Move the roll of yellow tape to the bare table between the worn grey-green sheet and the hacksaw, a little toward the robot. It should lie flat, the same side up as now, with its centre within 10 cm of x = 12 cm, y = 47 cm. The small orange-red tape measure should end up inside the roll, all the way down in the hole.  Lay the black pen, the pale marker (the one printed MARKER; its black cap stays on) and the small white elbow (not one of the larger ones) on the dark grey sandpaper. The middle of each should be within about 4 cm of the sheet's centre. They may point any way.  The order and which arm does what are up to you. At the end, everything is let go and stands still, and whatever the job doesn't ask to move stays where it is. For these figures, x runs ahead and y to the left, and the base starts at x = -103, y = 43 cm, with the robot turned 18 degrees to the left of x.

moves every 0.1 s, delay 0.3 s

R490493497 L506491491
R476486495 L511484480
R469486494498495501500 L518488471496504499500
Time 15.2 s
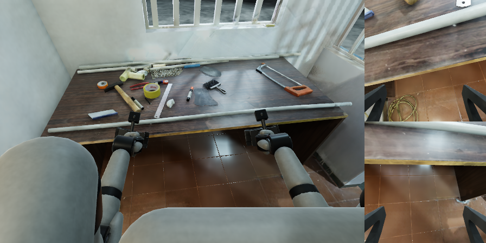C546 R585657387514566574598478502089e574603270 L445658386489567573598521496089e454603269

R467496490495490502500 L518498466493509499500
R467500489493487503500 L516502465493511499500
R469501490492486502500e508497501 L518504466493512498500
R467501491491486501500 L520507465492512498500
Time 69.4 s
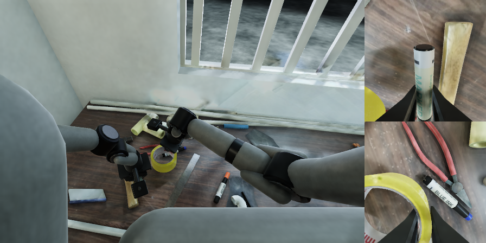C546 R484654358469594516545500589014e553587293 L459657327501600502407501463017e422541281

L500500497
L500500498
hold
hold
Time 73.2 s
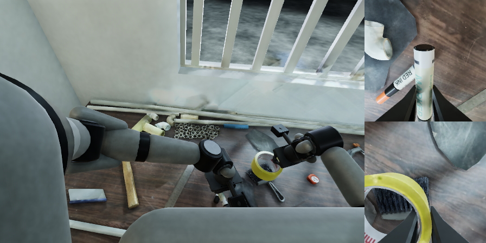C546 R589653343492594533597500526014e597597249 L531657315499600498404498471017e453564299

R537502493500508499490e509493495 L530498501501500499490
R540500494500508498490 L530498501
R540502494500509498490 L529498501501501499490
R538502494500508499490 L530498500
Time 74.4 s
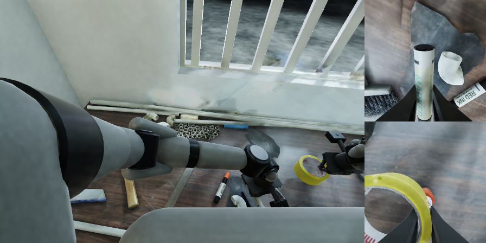C546 R630654335502594533600500494014e602593246 L560658313499600498404499473017e477572300

R514500502 L508505501
R510505501 L505506502
R507507500 L504507502
R505506501 L504506502
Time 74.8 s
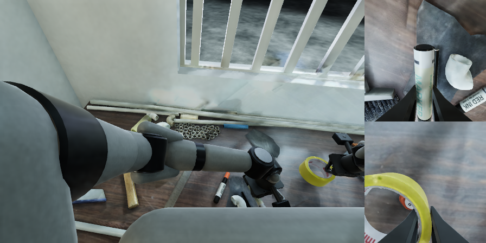C546 R635655334503594533599501489014e604592246 L562661313498600498404498473017e480574299

R505505501 L505505502
R506505501 L505505502
R506506501 L505505501
R505504501 L504504501
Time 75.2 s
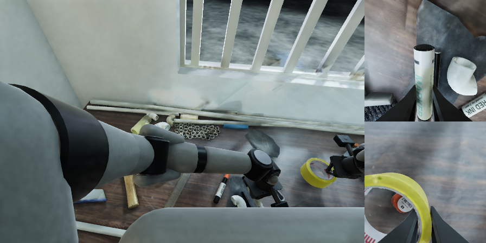C546 R637658334503594533599501489014e604592247 L562663313498600498404497472017e481575298

R503501502 L504502502
R502498503 L505500502
R502498502 L505499502
R503499502 L505498502
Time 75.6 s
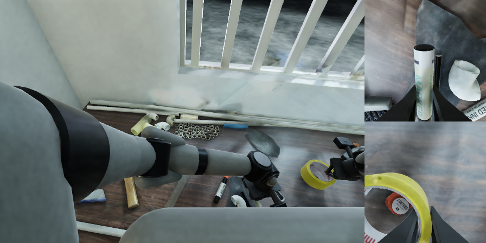C546 R639660333503594533599501489014e604592247 L562665313498600498404497472017e482576298

R503500501 L504499503
R502499501 L503499502
L502499501
hold
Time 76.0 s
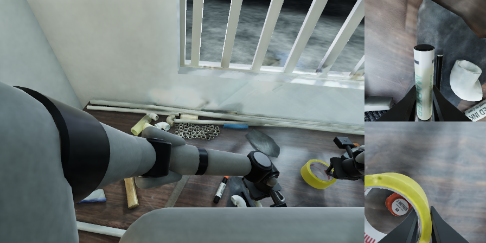C546 R639660334504594533599500489014e604591247 L563665314499600499404498473017e482576298

hold
R500505501 L501505500
R501509501 L501508500
R501510501 L500509499
R501508501 L500508499
R501506502 L501507500
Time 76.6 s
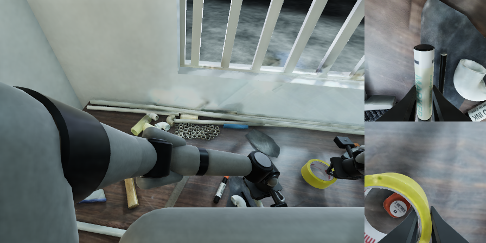C546 R640661334504594533599499489014e604591248 L563666314500600500404499473017e483576298

R502506502 L501507499
R501507502 L501507499
R500505501 L501505499
L500503499
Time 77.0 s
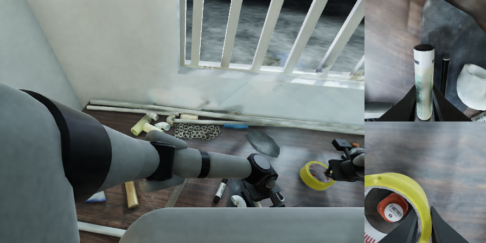C546 R640664334504594533599499489014e603592249 L563669314499600500404499473017e484577297

hold
hold
hold
hold
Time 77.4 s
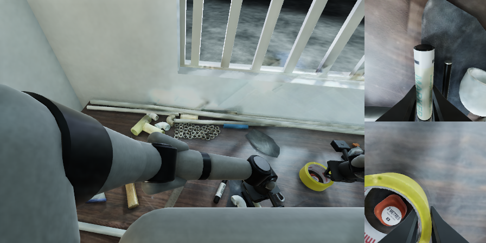C546 R640666334504594533599500489014e603592249 L564671314499600499404499473017e485578296

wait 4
R500500500500500500526 L500500501499501500514
R500500500500500500526 L500500500499501500511
R500500500500500500522 L500499501500500500509
hold
hold
hold
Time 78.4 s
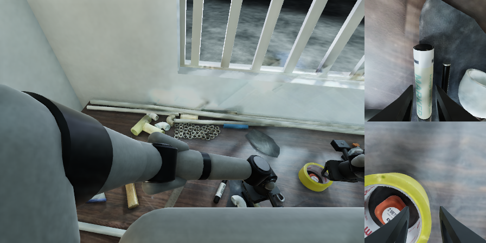C546 R640665335504594533599500489036e603592249 L564671313499600499403499474026e485578296

hold
R500487495 L499487500
R499474490 L499472500
R499467487 L499464502
R497471484 L496466503
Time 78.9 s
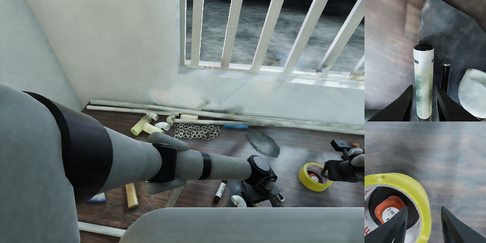C546 R640665335504594534599500489038e603592249 L564670313500600499403500475026e485577296

R495474483 L493468503
R496472484 L495466503
R497484490 L496479503
R497497495 L496494502
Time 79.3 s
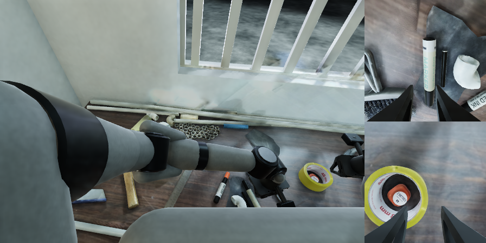C546 R640651331505594535599499489038e605591243 L566657313501600499403501476026e481573300

R496505496 L494502501
R496505496 L495502500
R496504497 L496502499
R497503497 L496502499
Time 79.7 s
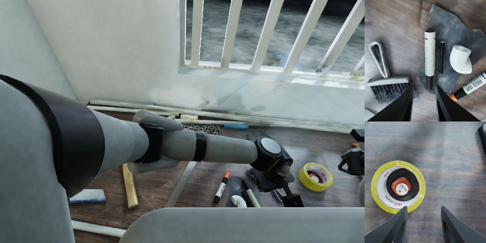C546 R640644329506594535599498489038e606589240 L566649314502600500403502476026e479569302

R498502498 L497501500
R499502499 L498501500
R499501499
hold
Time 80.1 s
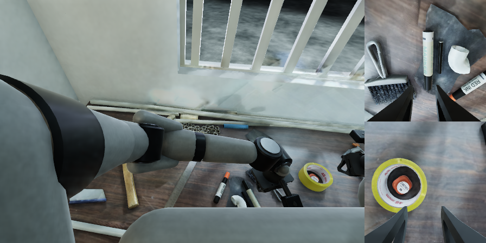C546 R640645328505594534599499489038e606589240 L565649314501600500403501475026e478569302

hold
hold
hold
hold
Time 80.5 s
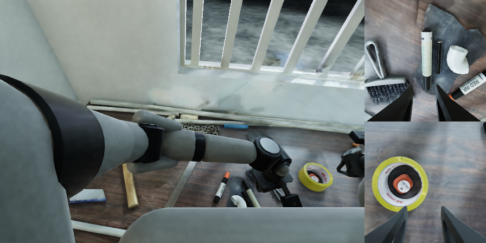C546 R639645328505594534599499489038e606589240 L565649314500600499403500475026e478569302

hold
hold
hold
hold
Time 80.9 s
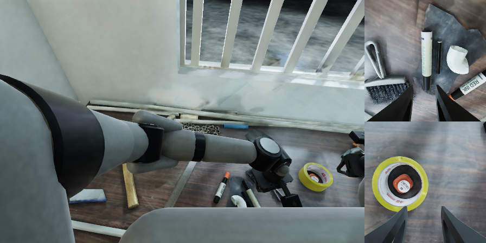C546 R639645328505594534599499489038e606589240 L565649314500600499403500475026e478569302

hold
hold
hold
hold
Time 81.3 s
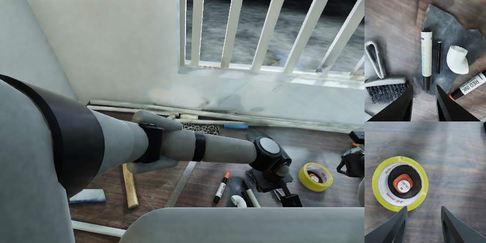C546 R639645328505594534599499489038e606589240 L565649313500600499403500475026e478569302

hold
hold
hold
hold
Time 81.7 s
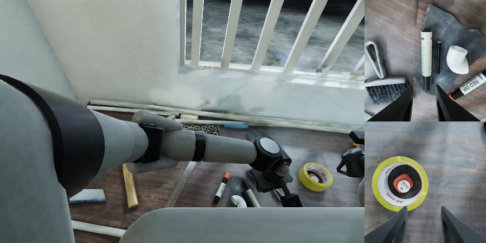C546 R639645328505594534599499489038e606589240 L565649314500600499403500475026e478569302

done
